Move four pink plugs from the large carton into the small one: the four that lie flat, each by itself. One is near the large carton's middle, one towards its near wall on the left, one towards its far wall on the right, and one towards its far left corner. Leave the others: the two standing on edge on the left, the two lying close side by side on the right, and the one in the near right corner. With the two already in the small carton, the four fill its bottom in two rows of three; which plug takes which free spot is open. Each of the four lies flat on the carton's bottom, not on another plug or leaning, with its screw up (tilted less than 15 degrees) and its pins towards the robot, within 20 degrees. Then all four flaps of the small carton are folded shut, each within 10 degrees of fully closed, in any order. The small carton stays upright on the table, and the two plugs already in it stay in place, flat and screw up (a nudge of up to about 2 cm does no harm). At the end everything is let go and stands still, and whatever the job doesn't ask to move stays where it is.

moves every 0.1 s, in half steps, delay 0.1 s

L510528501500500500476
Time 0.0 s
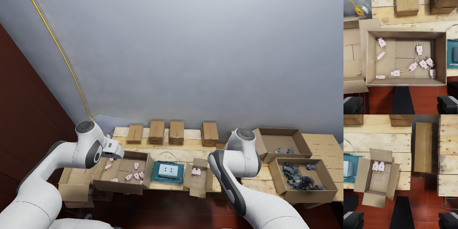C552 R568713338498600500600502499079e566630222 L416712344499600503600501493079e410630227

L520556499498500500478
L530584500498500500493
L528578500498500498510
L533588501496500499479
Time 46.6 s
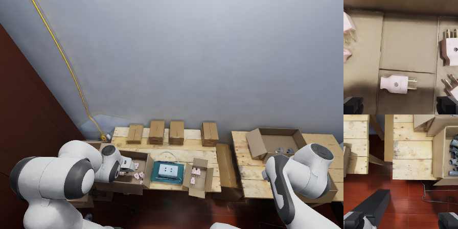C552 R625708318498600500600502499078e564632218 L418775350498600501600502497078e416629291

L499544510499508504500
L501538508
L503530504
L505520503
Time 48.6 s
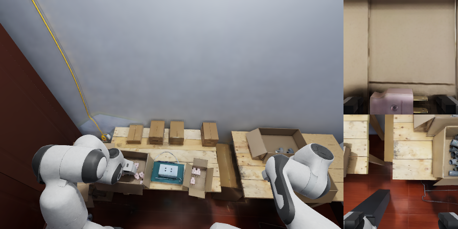C552 R625708318498600500600502499078e564632218 L418785352495600500600505492078e419636304

L500500500500502500475
L500500500500502500475
L500500500500500500489
hold
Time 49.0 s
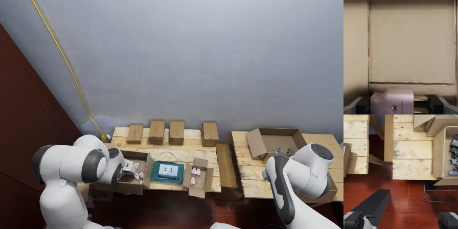C552 R625708318498600500600502499078e564632218 L418785352495600500599505491057e419636303

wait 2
L500468500500500500506
L500438500
L502392500
L505352495
L531346489500508500500
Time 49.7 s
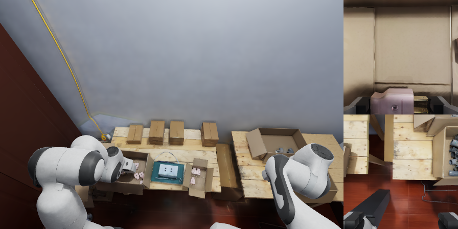C552 R625708318498600500600502499078e564632218 L417780353495600500599505491057e418633298

L554356480500514500500
L577398471500524498500
L590438465498532500500
L584470465498534500500
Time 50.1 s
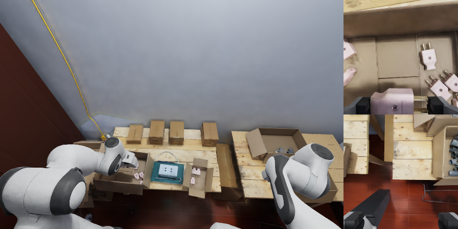C552 R625708318498600500600502499078e564632218 L425761355497600502598504483057e414625280

L584490469496536503500
L585496473496536501500
L588498479496538501500
L593498484496538501500
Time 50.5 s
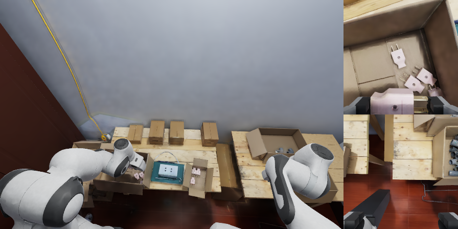C552 R625708318498600500600502499078e564632218 L439759352497600503594503465057e415625276

L596498490494538501500
L596500494494538501500
L598504496494538501500
L599506498494536501500
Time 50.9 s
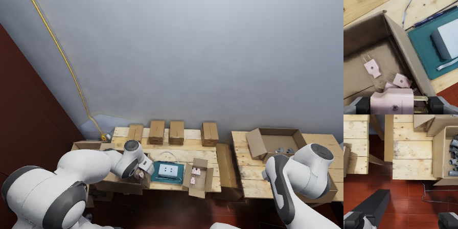C552 R625708318498600500600502499078e564632218 L453758351499600503585502448057e419625276

L598508496492536503500
L598508496492536503500
L599508498492538503500
L597508498494538501500
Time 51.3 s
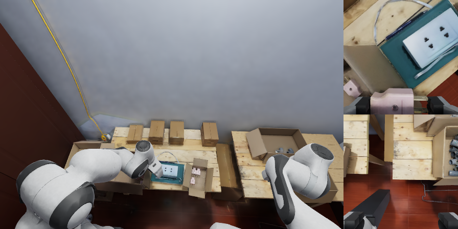C552 R625708318498600500600502499078e564632218 L468758350500600503574502432057e424626279

L597508498494538503500
L597508498494536503500
L599506498495536505500
L599506500495536505500
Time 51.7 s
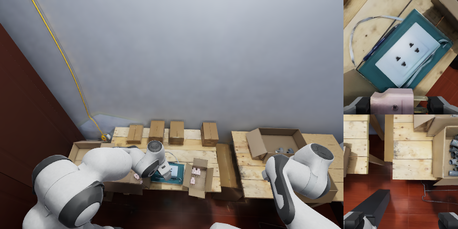C552 R625708318498600500600502499078e564632218 L483758349502600502559501419057e429628283

L599506500497538505500
L597506500497538505500
L597506500497538507500
L595506502497538507500
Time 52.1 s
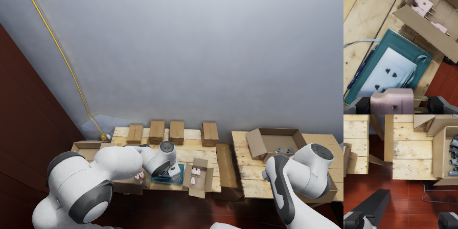C552 R625708318498600500600502499078e564632218 L498758348503600501543500410057e435631286

L596506504499538506500
L596506506501540508500
L594506506501540508500
L594506506501540510500
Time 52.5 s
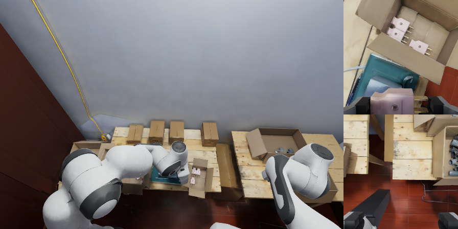C552 R625708318498600500600502499078e564632218 L513758347504600499525498403057e441634290

L594504506501540510500
L596504508503540510500
L596504508503540508500
L593510511503542508500
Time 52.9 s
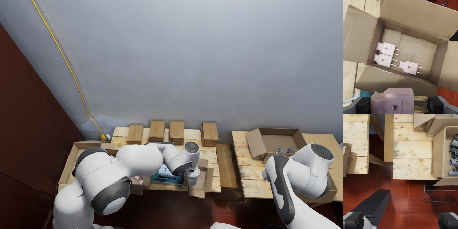C552 R625708318498600500600502499078e564632218 L528758346504600498506498400057e447639294

L584516510505540509500
L570518512505534509500
L548516513505524509500
L528522512505516509500
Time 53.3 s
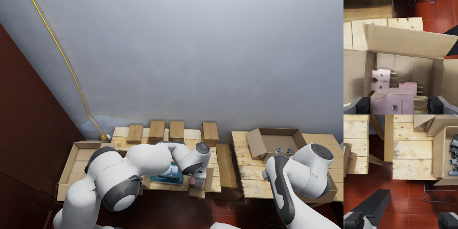C552 R625708318498600500600502499078e564632218 L541760346504600498488498401057e453645297

L512526512505510509500
L504528512505506509500
L501526510505504509500
L501524510505504507500
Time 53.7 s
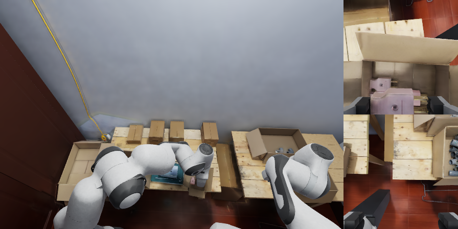C552 R625708318498600500600502499078e564632218 L543764346503600497485498401057e456648300

L503520510507504507500
L504518512507504507500
L504518512509504505500
L504516512509504505500
